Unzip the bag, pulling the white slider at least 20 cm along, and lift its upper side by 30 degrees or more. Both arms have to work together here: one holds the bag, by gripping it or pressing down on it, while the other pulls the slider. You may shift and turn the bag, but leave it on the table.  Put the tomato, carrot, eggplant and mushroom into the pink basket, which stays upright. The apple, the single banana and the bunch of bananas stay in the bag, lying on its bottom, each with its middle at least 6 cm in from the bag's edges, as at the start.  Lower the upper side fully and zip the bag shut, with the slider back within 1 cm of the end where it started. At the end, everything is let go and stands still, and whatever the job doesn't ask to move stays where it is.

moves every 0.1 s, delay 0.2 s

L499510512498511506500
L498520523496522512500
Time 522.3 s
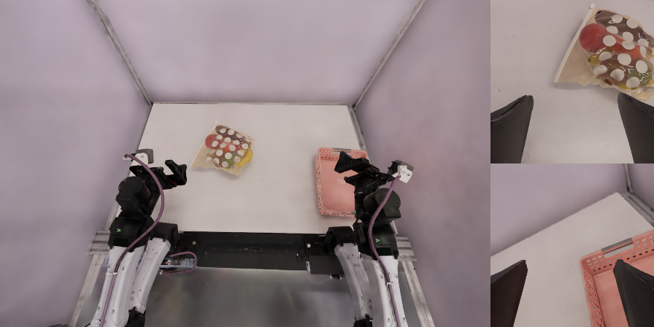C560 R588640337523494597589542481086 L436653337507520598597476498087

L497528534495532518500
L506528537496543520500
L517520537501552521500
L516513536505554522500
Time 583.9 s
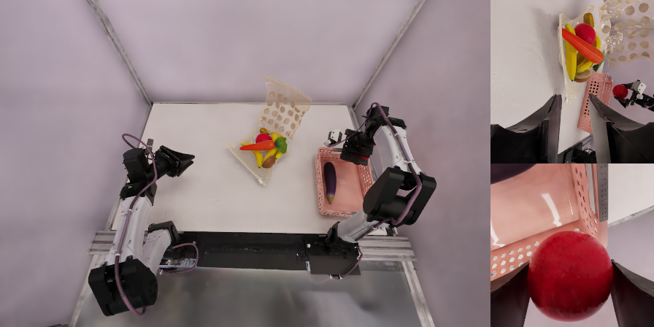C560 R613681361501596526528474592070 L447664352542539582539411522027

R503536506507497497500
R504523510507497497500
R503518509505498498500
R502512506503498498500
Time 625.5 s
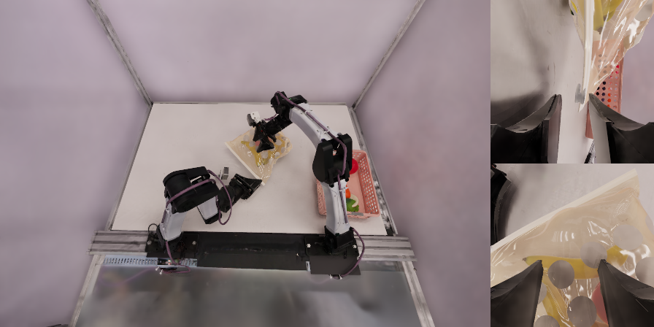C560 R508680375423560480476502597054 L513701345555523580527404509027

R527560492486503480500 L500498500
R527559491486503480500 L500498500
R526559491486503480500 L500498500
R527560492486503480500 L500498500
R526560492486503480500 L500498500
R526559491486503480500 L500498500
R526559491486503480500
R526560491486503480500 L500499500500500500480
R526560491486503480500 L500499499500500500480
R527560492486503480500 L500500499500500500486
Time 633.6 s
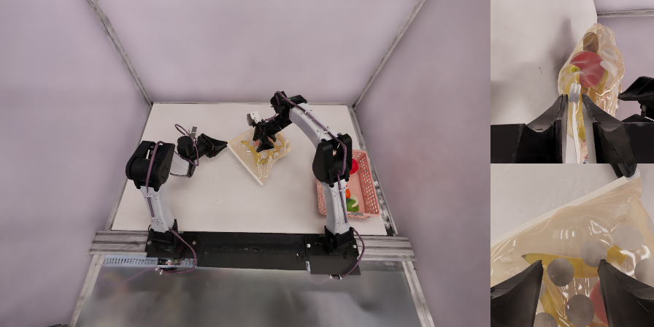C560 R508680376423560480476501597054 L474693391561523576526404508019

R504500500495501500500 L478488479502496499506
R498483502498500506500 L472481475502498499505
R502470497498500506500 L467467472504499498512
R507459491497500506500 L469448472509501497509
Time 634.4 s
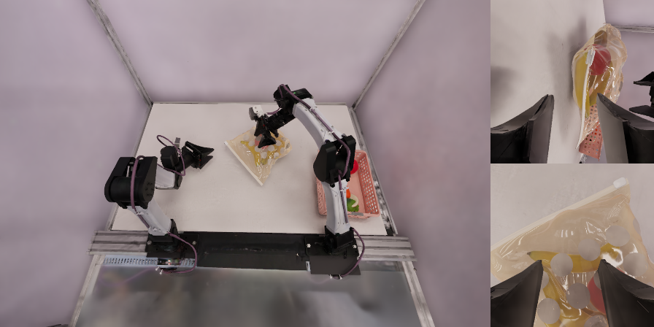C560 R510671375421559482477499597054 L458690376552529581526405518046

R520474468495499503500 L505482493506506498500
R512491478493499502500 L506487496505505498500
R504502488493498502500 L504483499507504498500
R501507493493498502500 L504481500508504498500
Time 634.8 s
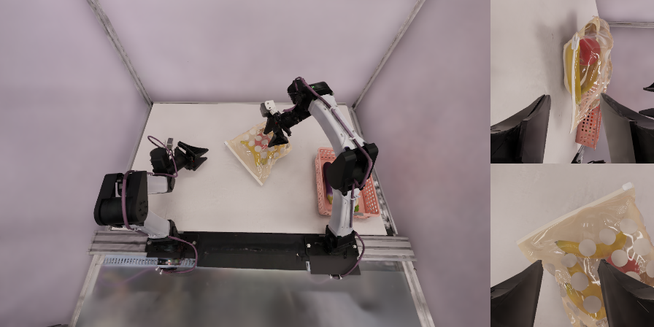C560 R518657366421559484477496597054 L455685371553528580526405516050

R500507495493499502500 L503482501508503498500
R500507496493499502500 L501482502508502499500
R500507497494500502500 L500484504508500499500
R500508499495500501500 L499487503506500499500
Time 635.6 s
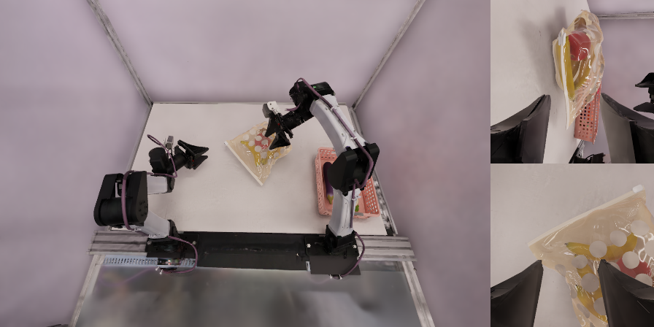C560 R519658364420556480476501597054 L456681371557522579525404509050

R500497500 L499503501
R500496500 L499503501
R500496500 L499503501
R500497500 L499503501
R500496501 L499503501
R500497501 L499503501
R500497500 L500503501
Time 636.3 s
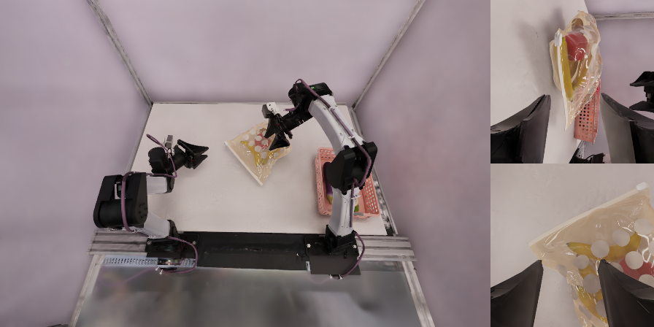C560 R519659364420556479476503597054 L456680371556521580525404508050

R500497500 L500503500
R500498500 L500502500
R500498500
hold
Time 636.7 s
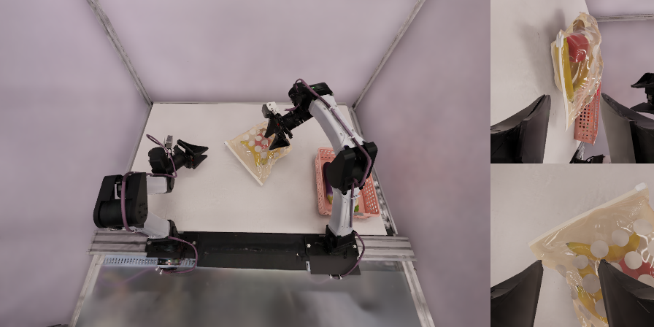C560 R519659364420556479476503597054 L456681371556522580525404509050

hold
hold
hold
hold
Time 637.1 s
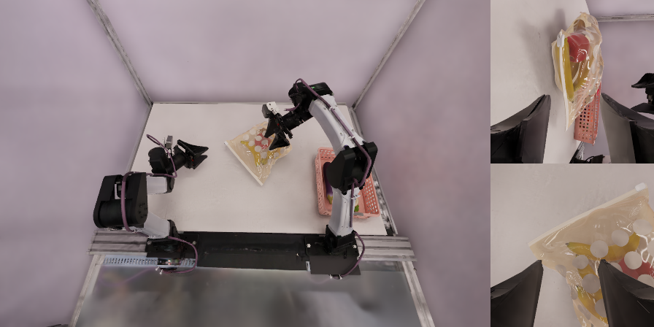C560 R519659364420556479476503597054 L456681371556522580525404509050

hold
hold
hold
hold
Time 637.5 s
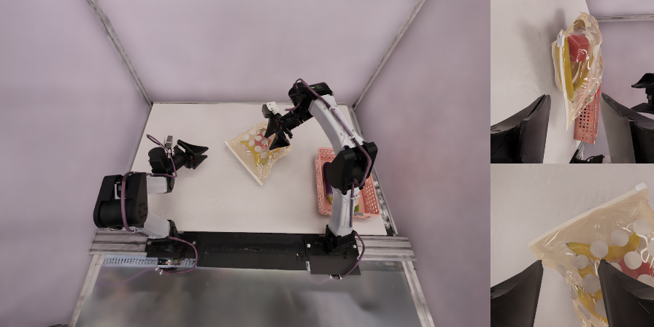C560 R519658364420556479476503597054 L456681371556522580525404509050

hold
hold
hold
hold
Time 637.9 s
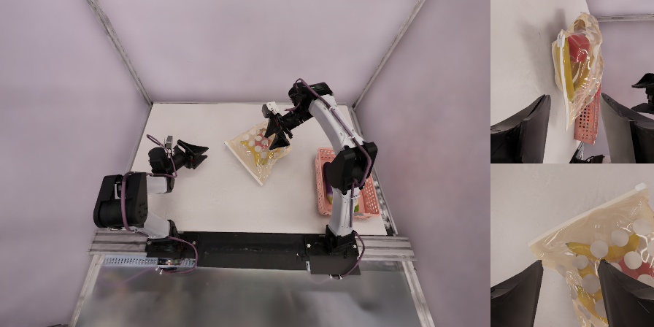C560 R519658364420556479476503597054 L456681371556522580525404509050

done
